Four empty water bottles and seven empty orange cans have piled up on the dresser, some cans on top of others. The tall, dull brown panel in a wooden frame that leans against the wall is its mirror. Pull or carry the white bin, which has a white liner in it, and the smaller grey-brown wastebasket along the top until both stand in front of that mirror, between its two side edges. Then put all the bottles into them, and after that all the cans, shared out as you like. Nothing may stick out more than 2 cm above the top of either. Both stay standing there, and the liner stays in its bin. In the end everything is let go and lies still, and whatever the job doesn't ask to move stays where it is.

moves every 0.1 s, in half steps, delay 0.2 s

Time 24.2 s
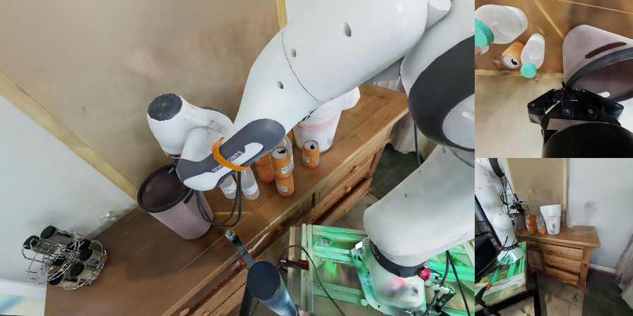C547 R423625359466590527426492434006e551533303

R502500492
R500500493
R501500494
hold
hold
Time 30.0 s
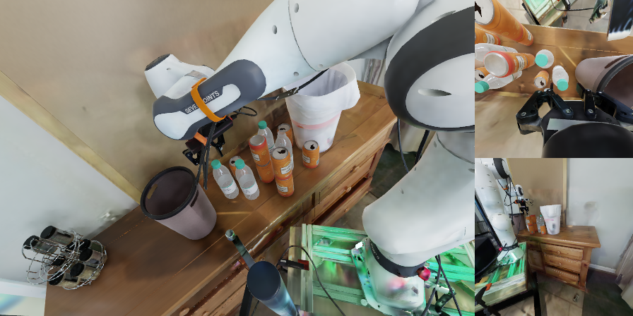C547 R446627363500600496423498436061e551535311

R497526514510502501500
R497518514510502501500
R498514513510502501500
R498514513510502501460
R498514513510502501460
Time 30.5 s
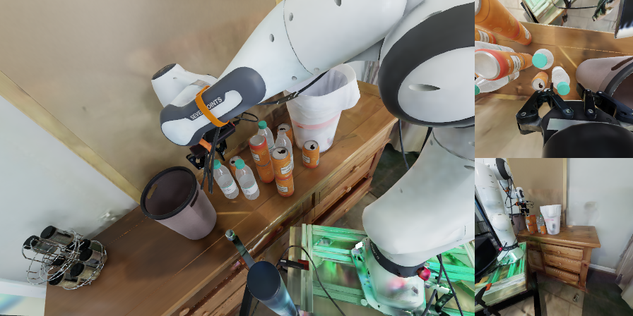C547 R446629363500600496423498436061e551535313

R499512510507504500460
R500508507504502500460
R500502504503502501463
R501502502500502500468
R501502502500500500468
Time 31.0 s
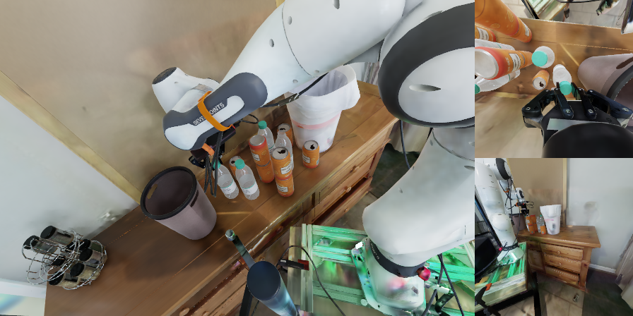C547 R446631364500600500423500436033e550535313

R501502502500500500468
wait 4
R502464499
R502426499
R503370501
R505322497
R512292497
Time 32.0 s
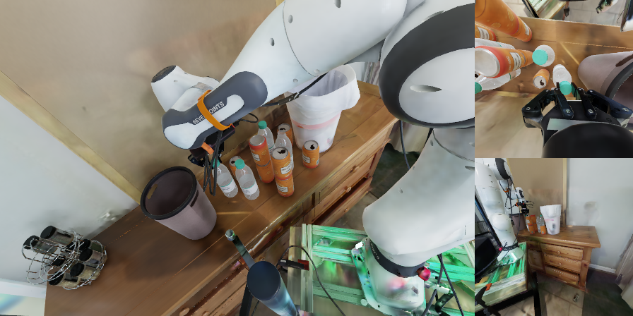C547 R445626366500600502422501437033e551535312

R517282497496496500490
R532288506494494501490
R540296515493494504490
R556308529493494504490
R566316539493492504490
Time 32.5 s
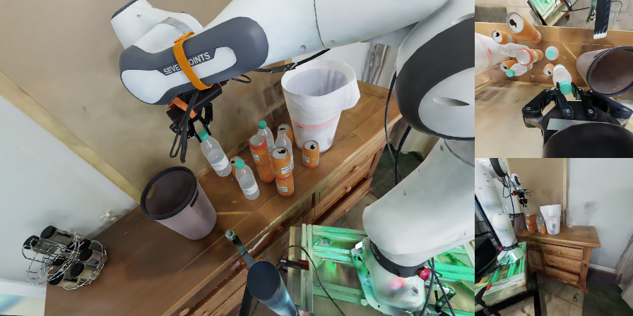C547 R448591369500600506421504439033e552534307

R583330550494492506490
R594340562497490507490
R606358573499490506490
R615370580500490507490
R623388586501488506490
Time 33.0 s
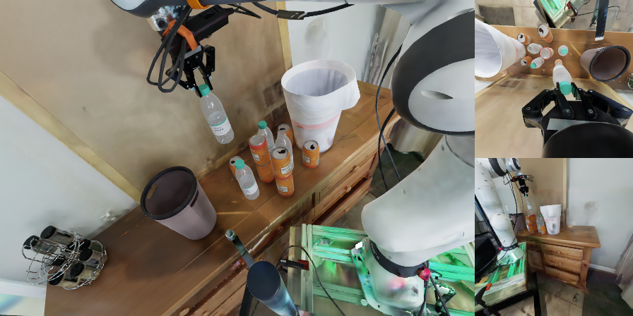C547 R463561382498600509421504439033e554533309

R629400592502488508490
R636416592501488506490
R642428589501488506490
R646444581499488503490
R651456574498488504490
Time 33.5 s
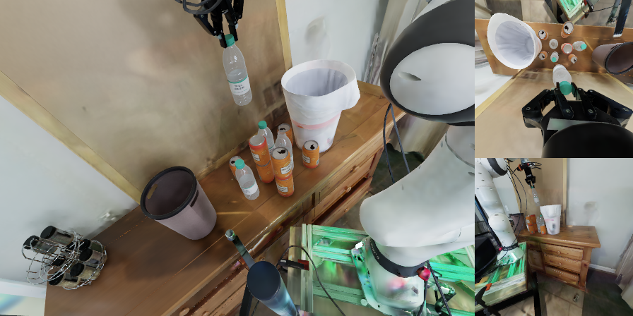C547 R491544404495599515421506439033e558534312

R655474562494488501490
R658486555489486502490
R659498545487486498490
R658504539486486499490
R631506530486486499490
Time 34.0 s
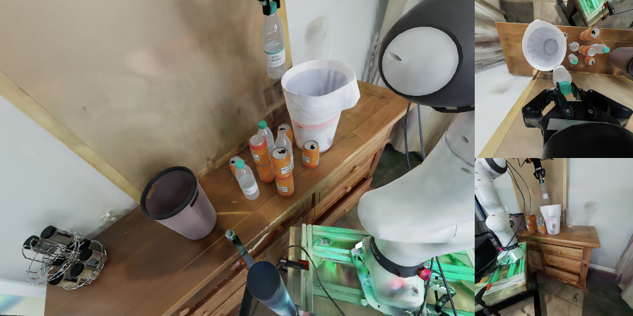C547 R524542420499599514422508438032e562534316

R607504521487486501490
R558496507489486502490
R524490497493488504490
R503486489495488503490
R496484486495490503490
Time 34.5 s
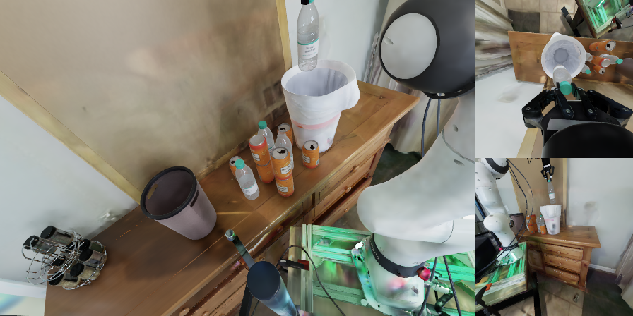C547 R541544425500600510423506436032e565535320

R495484484495490503490
R494486487498490504490
R495488491498492504490
R497494495498494504490
R498498497
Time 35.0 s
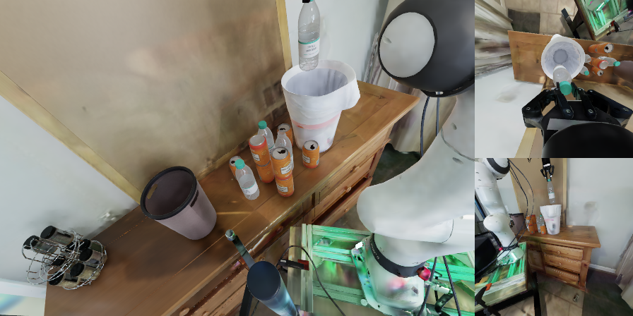C547 R541543424500600509425506434032e566535321

hold
hold
hold
R490540504493500500490
R485580509486502497490
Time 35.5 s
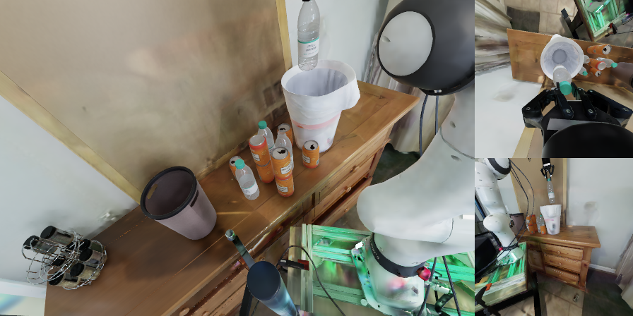C547 R541543424498600507427503432032e566535322

R485636509486502497490
R487676513488502496490
R494694506495504496490
R506696491499504494490
R517688478503504493490
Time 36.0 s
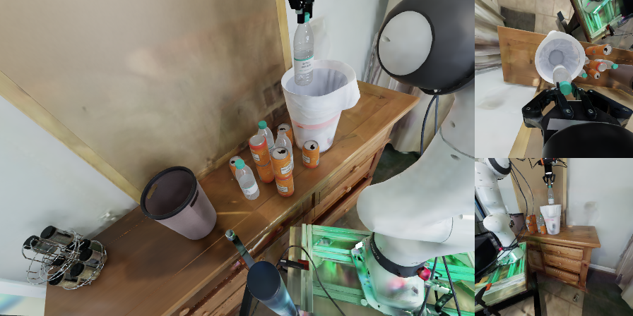C547 R536567429497600498428497431032e566535320

R522682470506504494490
R523678469506504494490
R524678471507504496490
R524670474507504496490
R521662477507502496490
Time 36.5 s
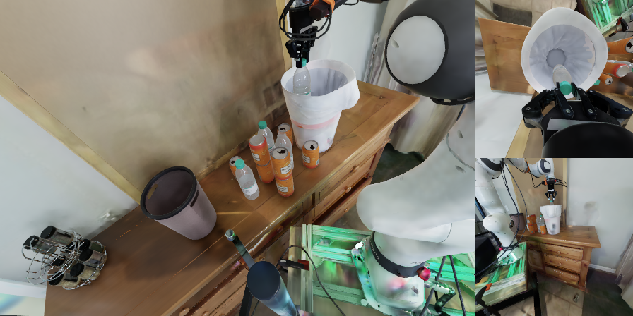C547 R536600428498600497427497432032e565533314

R519634481508502498490
R518610487508502498490
R514588492508502498490
R512578497508500498490
R511554498505500497490
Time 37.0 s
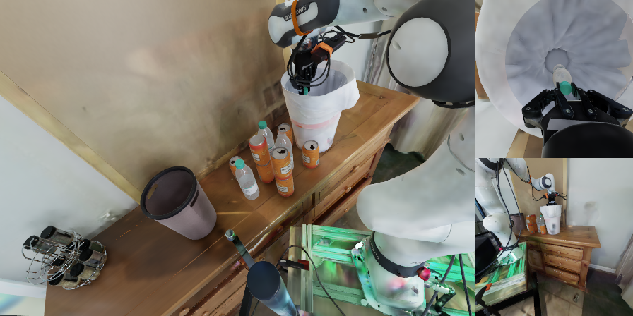C547 R536622427498600497426497432032e565533313

R511536498505500497490
R512518500505500497490
R512510500507500496490
R512508500507500496490
R512508500507500496490
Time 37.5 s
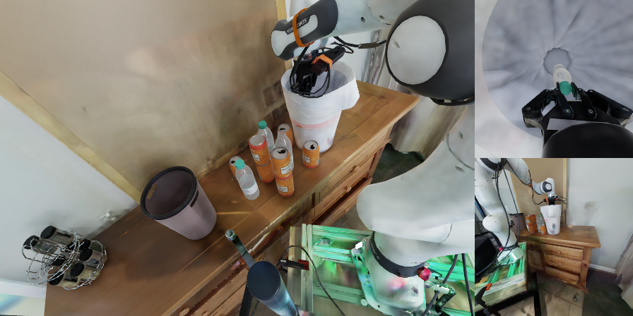C547 R537627427498600497426497432032e565533314

R511506498507500496490
R510502496504500495490
R509502495
R504502495
R502500496
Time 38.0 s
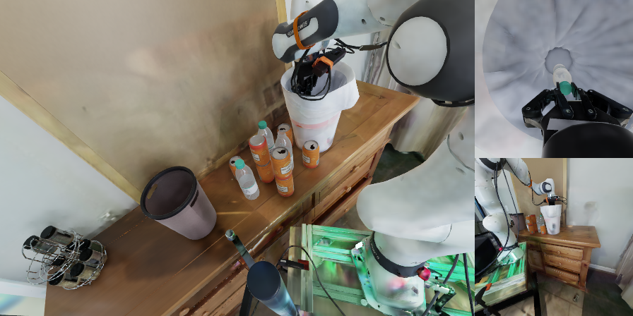C547 R538628427499600500426499432032e565533313

hold
hold
hold
hold
R501500497500502500515
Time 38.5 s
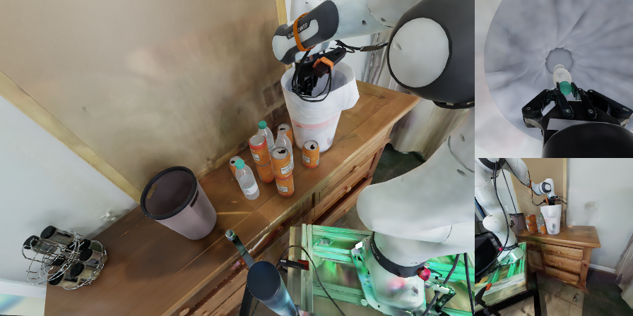C547 R538628427500600501427500432032e565533313

R499500498500502500515
R499500498500502500515
R499500498500500500508
hold
hold
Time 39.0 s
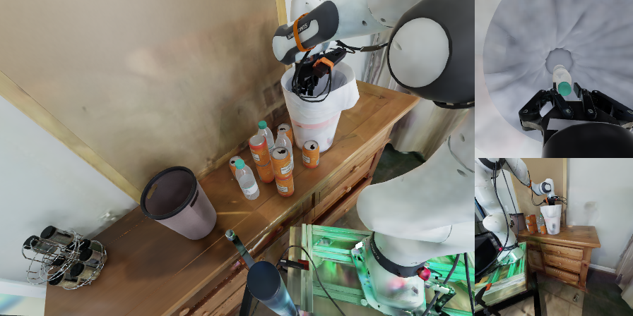C547 R538628427500600500426500432047e565533312

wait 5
R500464500
R500430500500502500500
R500380500
R497342499498504501500
R481324495497504502500
R467320492496506505500
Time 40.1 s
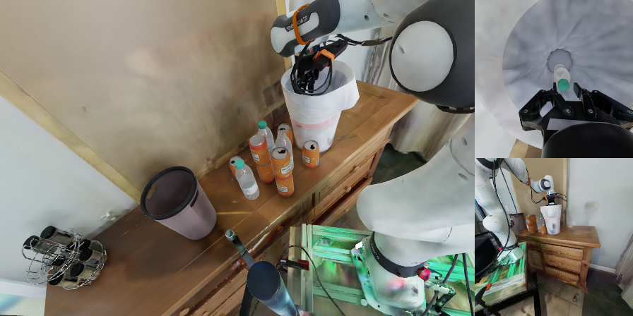C547 R539616427502600502426502433047e564532310

R433338483496506505500
R404354477494508506500
R372384468494508506505
R352406462494508506505
R341446455493508507507
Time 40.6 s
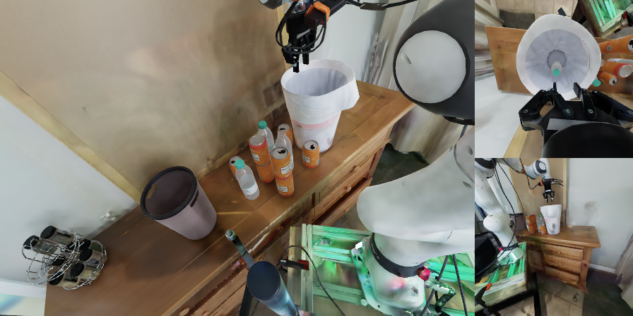C547 R526584421503600503423504436050e562532306

R340478450493508507500
R353528445491508505500
R366566442491506505500
R396610453493506504500
R419642468494506506500
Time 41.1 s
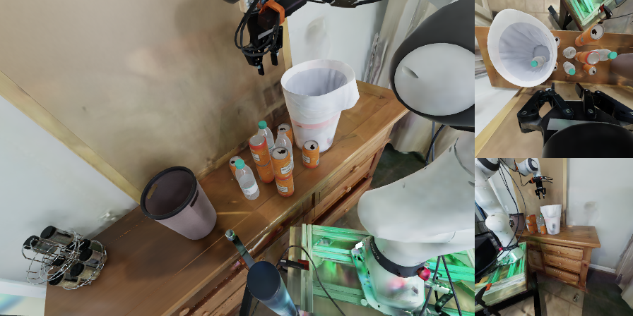C547 R501581410502600502420503439055e560532306

R452664483496506505500
R474674492496504505500
R487650498497504507500
R492626498497504507500
R491576501497502507500
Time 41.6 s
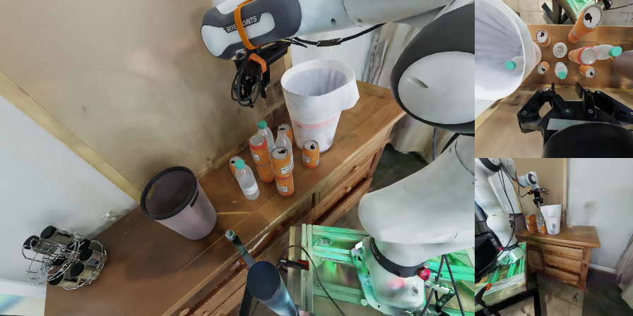C547 R492609405503600501419503441055e558532306

R488538500497502507500
R485512502499502506500
R485502502499502506500
R485502502499502506500
R485502502499502506500
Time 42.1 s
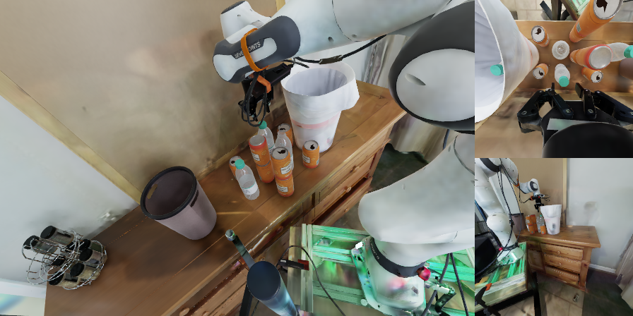C547 R492618405502600501419503441055e558532307

R487502501499500506500
R489502502
R494502501
R497502502
hold
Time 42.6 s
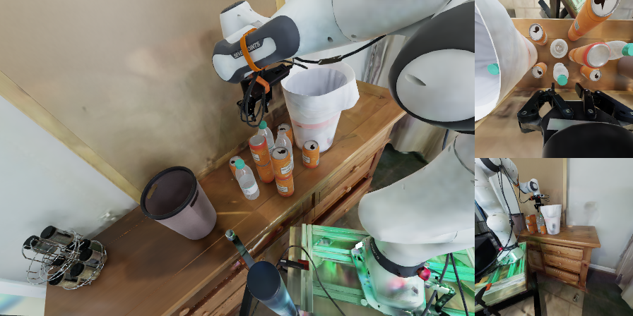C547 R491618405501600501419501442055e558532307

hold
hold
hold
hold
hold
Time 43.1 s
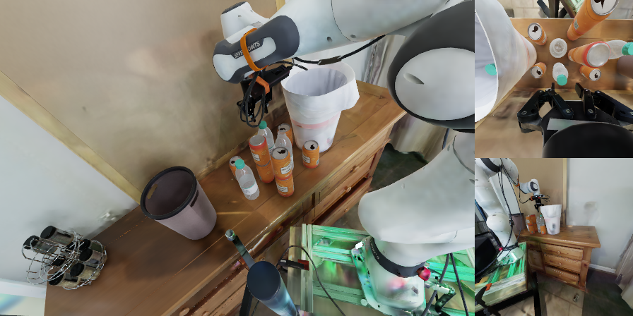C547 R491619405500600500418500442055e558532307

hold
hold
hold
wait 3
R503520501
R504542500
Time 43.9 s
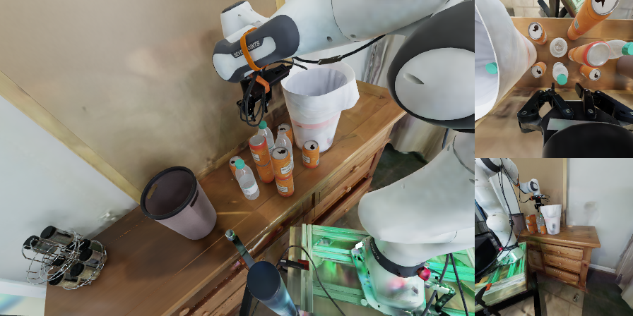C547 R490618405500600501419500441055e558533308

R507560500
R509574499
R509566499
R509552499
R509532499
R509520499
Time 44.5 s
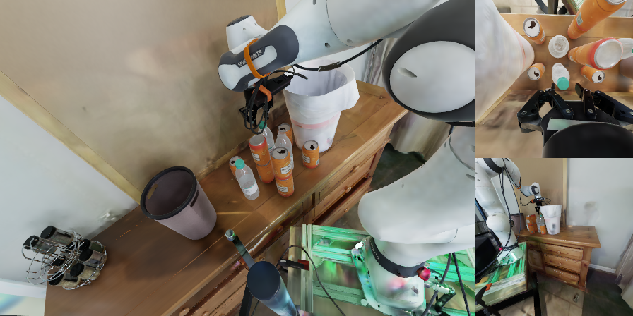C547 R490629405498600498419498442055e558533310

R510512501
R510510501
R510508501504500495460
R510508501504500495460
R510508501504500495460
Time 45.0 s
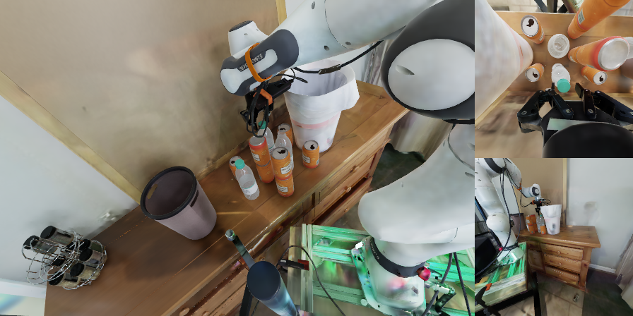C547 R490630405498600498419497442047e558533311

R508508502504500495460
R507506500503502498468
R507506500503502498468
R507506500502502499468
R506506499
